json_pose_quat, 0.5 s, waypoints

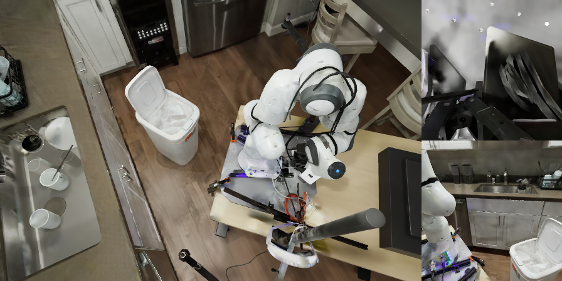R -250 -65 -132, 15 -43 -89, -93 -36 1, 78. Camera 71 500 1046, 12 -42 -90, -96 -28 0
{"arm": {"position": [-0.250, -0.065, -0.132], "rotation": [0.138, 0.802, -0.549, 0.191], "gripper": 0.078}}

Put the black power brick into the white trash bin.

{"arm": {"position": [-0.258, -0.069, -0.102], "rotation": [0.139, 0.809, -0.541, 0.184], "gripper": 0.037}}
